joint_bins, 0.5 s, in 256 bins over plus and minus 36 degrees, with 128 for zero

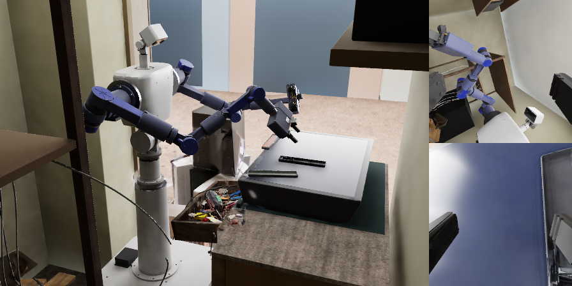R joints -33 109 64 -65 7 78 43, 693 73 216, 63 32 -70, 3 -92 -39, 63. L joints 28 68 -85 -36 -133 97 0, 602 414 312, 4 -90 43, -24 41 88, 71. Camera 953 -1676 813, -32 88 -34, 94 34 0

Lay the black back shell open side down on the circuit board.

137 130 124 147 120 139 122 195 128 128 128 128 128 128 128 224
